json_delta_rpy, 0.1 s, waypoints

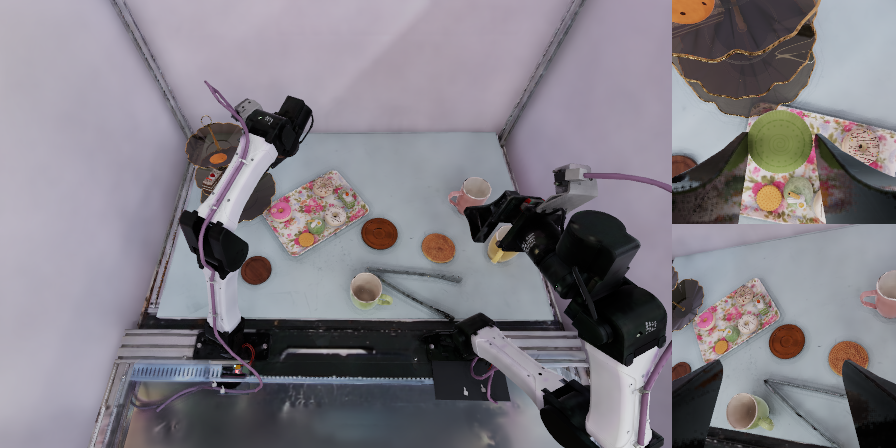R 156 -258 428, 94 20 -26, 12 -94 -31, 84. L 423 219 271, 54 56 -63, 74 -68 2, 45. Camera -176 9 951, 51 2 -86, 1 -100 -2

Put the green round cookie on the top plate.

{"right": {"position": {"x": 0.0, "y": 0.1, "z": 0.1}}, "left": {"position": {"x": 32.0, "y": 41.7, "z": 51.2}, "rotation": {"roll": 5.0, "pitch": -6.2, "yaw": -0.4}, "grip": 0.47}}
